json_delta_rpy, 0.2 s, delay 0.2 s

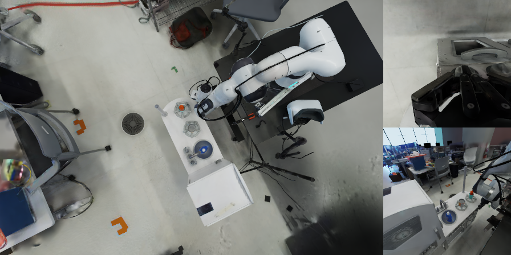R 501 -95 -20, 11 11 -99, -3 99 11, 0. Camera 683 155 1511, -3 -8 -100, -92 40 0

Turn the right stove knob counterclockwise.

{"arm": {"position": {"x": -0.1, "y": -0.1, "z": -0.4}}}
